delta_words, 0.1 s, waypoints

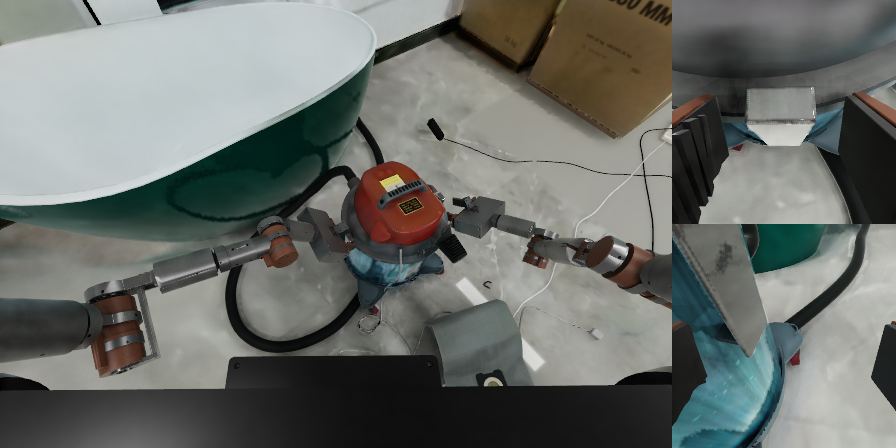R 376 873 569, -64 48 60, 73 11 68, 72. L 32 813 423, 60 75 29, 44 0 -90, 46. Base. Camera 1148, 1 86 50, 100 -1 0

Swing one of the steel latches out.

R left 1 down 1 away 1 tipaway 0 L left 1 tipaway 0 close 1 B500500500
